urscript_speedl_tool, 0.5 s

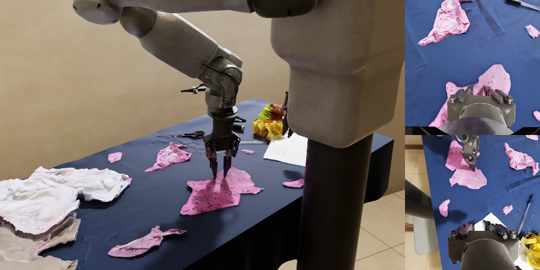R 234 534 1286, -33 93 -19, -50 0 87, 23. L 45 603 1169, -3 100 9, 94 0 33, 27. Camera 625, 0 39 92, 100 0 0

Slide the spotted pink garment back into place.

speedl(in_tool([0.000, 0.000, 0.000, 0.00, 0.00, 0.00]), a=5) # right
rq_move(192) # right
speedl(in_tool([0.023, -0.011, 0.003, 0.00, 0.00, 0.00]), a=5) # left
rq_move(176) # left
